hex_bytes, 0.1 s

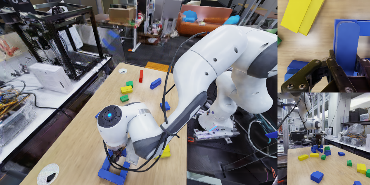R -66 612 177, 2 100 1, -31 2 -95, 32. Camera 696, 3 72 69, 100 -4 0

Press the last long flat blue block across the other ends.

8027FD826800800800FF3
